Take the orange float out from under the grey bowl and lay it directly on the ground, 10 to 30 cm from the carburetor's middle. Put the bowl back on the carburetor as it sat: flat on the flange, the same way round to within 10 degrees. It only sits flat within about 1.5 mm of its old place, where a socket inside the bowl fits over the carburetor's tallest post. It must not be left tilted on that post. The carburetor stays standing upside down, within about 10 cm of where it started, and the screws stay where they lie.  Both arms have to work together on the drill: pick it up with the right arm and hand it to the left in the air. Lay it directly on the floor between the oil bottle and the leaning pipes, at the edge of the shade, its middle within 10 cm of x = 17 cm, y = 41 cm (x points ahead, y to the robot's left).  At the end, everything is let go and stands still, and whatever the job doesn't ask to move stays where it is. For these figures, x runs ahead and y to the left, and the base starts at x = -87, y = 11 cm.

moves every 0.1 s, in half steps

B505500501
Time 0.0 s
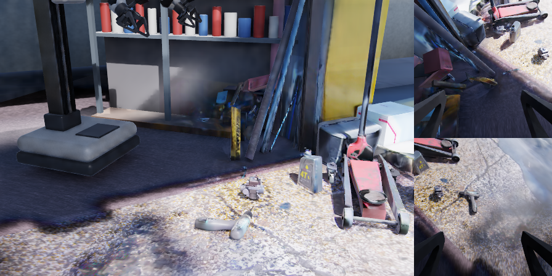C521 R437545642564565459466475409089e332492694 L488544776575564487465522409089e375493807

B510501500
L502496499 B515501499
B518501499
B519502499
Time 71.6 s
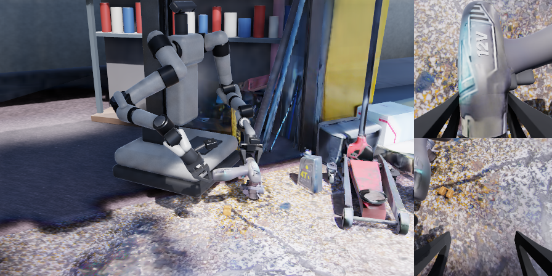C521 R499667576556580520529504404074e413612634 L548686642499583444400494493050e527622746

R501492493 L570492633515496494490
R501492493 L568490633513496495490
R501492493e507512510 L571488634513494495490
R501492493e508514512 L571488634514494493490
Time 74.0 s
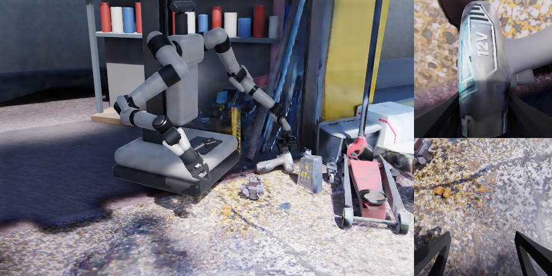C521 R499666574557580518528502404074e416617638 L606716742499599485401497488050e540607764

L525514527504496495490
L523508531504496495490
L521506536504496495490
L513512543505494497490
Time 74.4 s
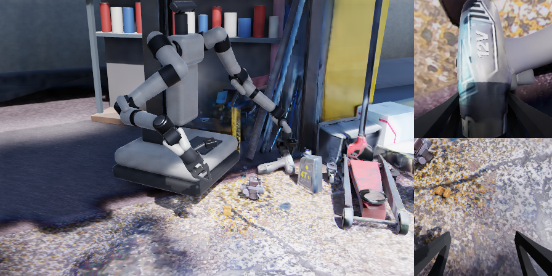C521 R499666574557580518528502404074e416617638 L608719743500599484401498488050e541609757

L509516545505494497490
L505518545508496498490
Re504516507 L499522543506496499490
Re504526507 L495530543506496499490
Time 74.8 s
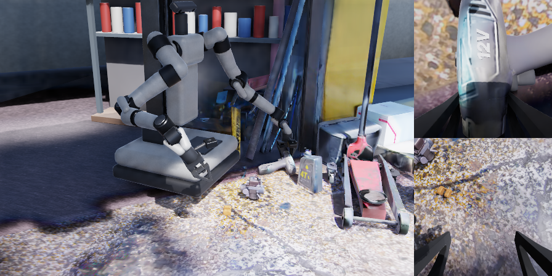C521 R500666576557580520530503404074e417618638 L609721745500599483401498488050e540613751

L496534545506496499490
R496504493 L496538549508496498490
L493536548509496500490
L493532544509496500490
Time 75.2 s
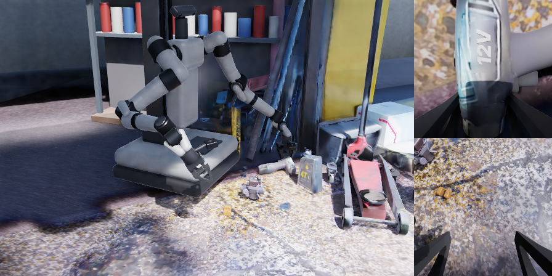C521 R500667575557580519529502404074e417622638 L609726747501599484401499488050e540617752

L492530542507496501490
R498496501 L489528537507496501490
L492524538507498501490
L490520534507498501490e496512506
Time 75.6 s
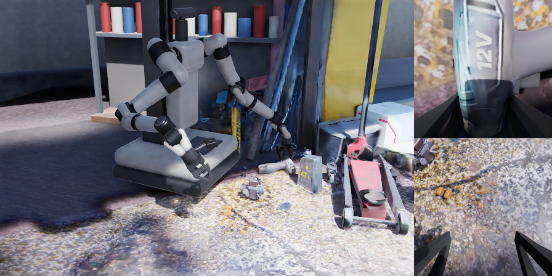C521 R500667575557580519529502404074e417624638 L609728748501599484401499488050e539620751

L490516534505498502490
L490514534507496501490
L489512532507496501490
L489512532507496501490
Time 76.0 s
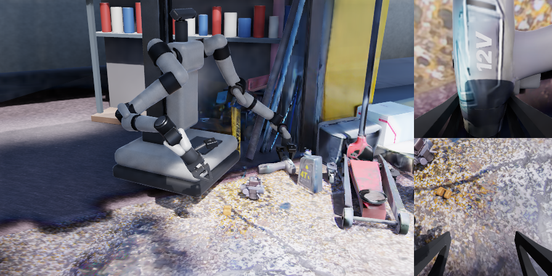C521 R500667575557580519529502404074e417625638 L609729748501599483401499488050e539621751

L491510536507496501490
L490510530505496502490
L495508525504498500490
L497506520
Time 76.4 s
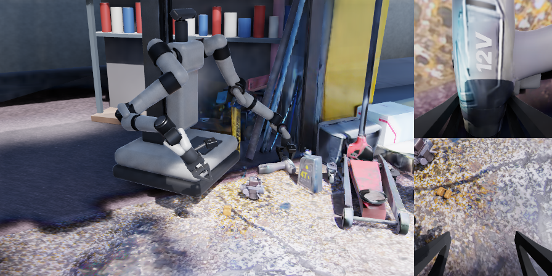C521 R500666575557580519529502404074e417625638 L609729749502599484401500487050e539621751

L497506517
L498504514
L500502509
hold
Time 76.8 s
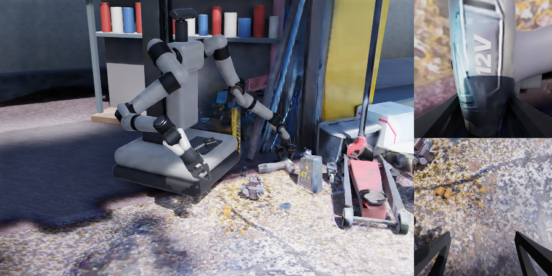C521 R499666575557580519528502404074e416625638 L609730751502599486401500487050e539622751

hold
hold
L501500497500500500523
L501500497500500500523
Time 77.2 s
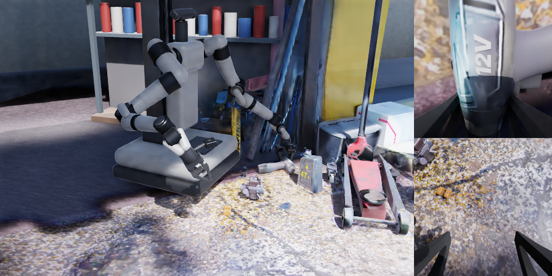C521 R499666575557580519528502404074e416625638 L609730751502599486401500487059e539622751

L501500497500500500521
L499502494
L498504492
L497504499
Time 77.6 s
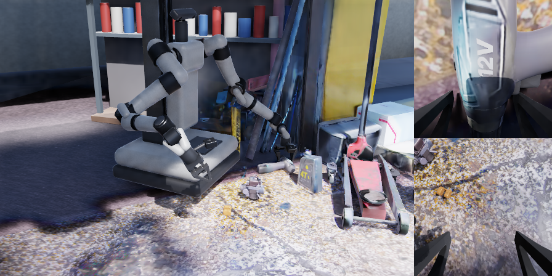C521 R499666575557580519528502404074e416625638 L609729751502599486401500488071e539621751

hold
L499494498
L498486501
L503474471496504500500
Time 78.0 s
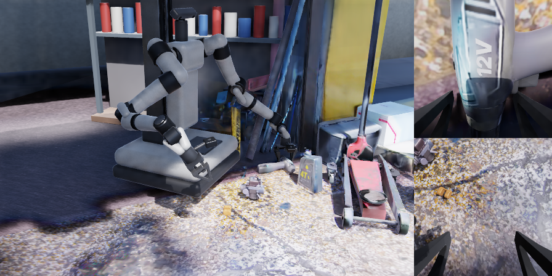C521 R500666575557580519529502404074e416624638 L609729750502599486401500487071e541619750

L500464500500500500500
R498500496 L501446506e586378462
L502414526504494498500e596352424
R499504498 L508388498e577352409
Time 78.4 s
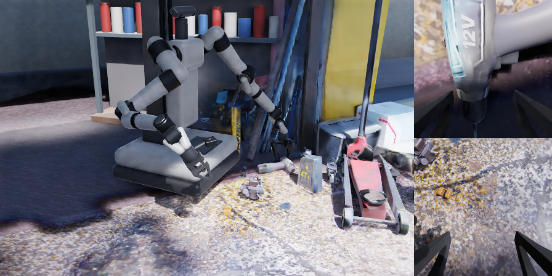C521 R500665575557580519529502404074e417622638 L604720755498599488401497485071e551602745

R500504500 L514378452495504498500e551364433
L514418448496504493500
R499496498 L502434452495504503500
R501488497 L481458476499500503500
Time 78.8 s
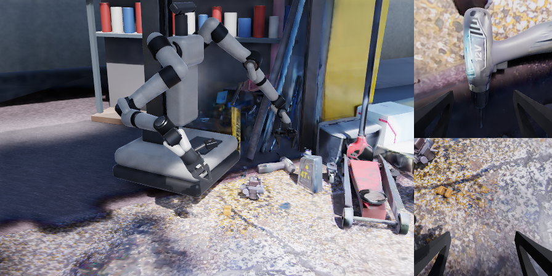C521 R499667575557580519529502404074e417618638 L606705747500599486401498487071e556584738

R504488498 L479470490501500497500e499448516
L480466488501500497500e500446518
R499504503 L478474491500500500500
R498506501 L486462485
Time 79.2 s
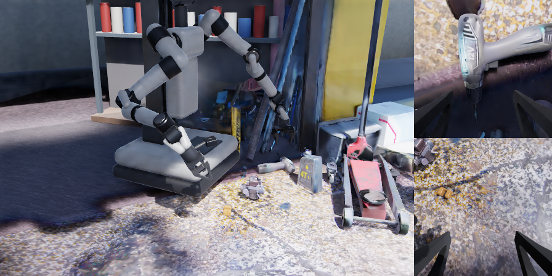C521 R500665575557580519529502404074e418610638 L603700745501599486401499487071e556576740

R501508502 L488472486
R499506503 L487484488
R501504502 L491494496
R500510500 L494500496
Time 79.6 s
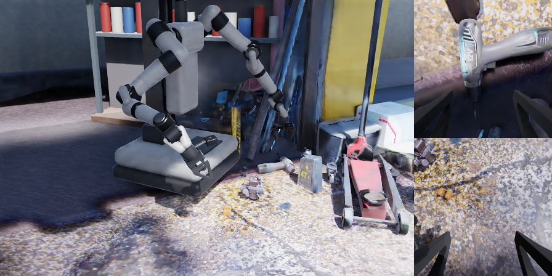C521 R500664575557580519529502404074e419606638 L603697744502599486401500487071e556572739

R498514501 L495502498
R499510503 L496502497
hold
hold
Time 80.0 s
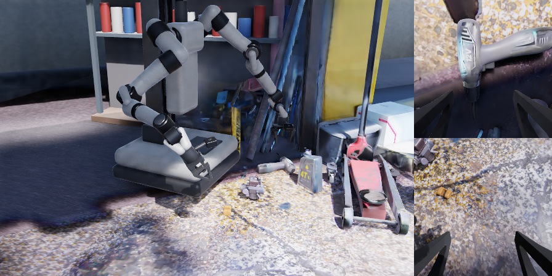C521 R500666575557580519529502404074e420606638 L602697744501599486401499487071e556573739

hold
hold
hold
hold
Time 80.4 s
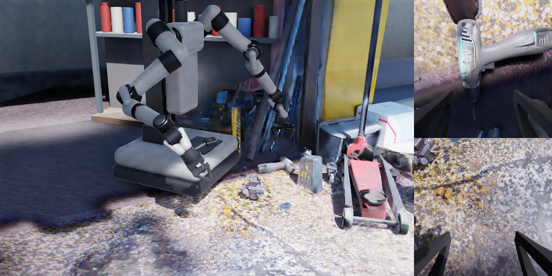C521 R500666575557580519529502404074e420606638 L602697744501599486401499487071e556573739

hold
hold
hold
hold
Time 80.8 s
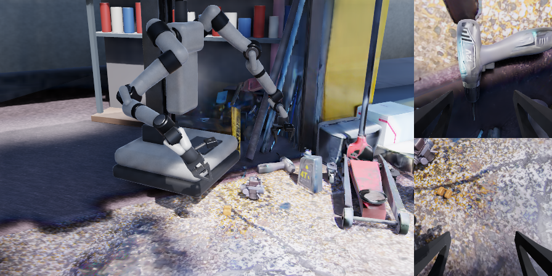C521 R500666575557580519529502404074e420606638 L602697744501599486401499487071e556573739

hold
hold
hold
hold
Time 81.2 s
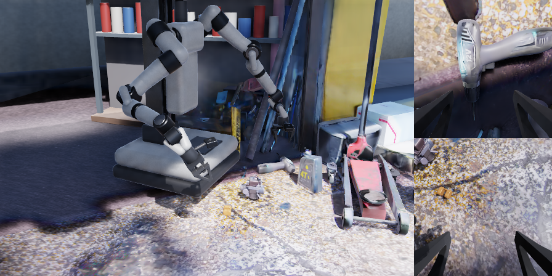C521 R500666575557580519529502404074e420606638 L602697744501599486401499487071e556573739

done
